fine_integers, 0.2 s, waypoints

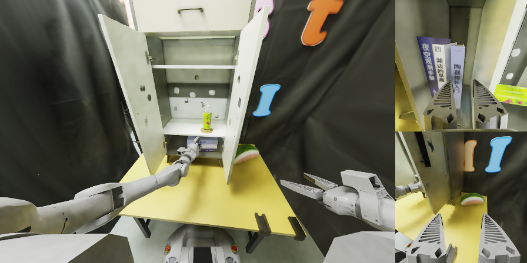R 194 -400 343, 84 22 -49, 25 -97 1, 119. L 606 6 256, 93 -34 -11, 14 7 99, 63. Base. Camera -115 24 765, 86 0 -50, 0 -100 0
19372,-40011,34294,-25871,-3387,-15156,11881,60606,604,25605,13771,10789,8267,6310,0,0,0

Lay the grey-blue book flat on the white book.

19363,-40010,34303,-25889,-3382,-15158,11891,60060,440,25659,13765,10763,8245,6293,0,0,0
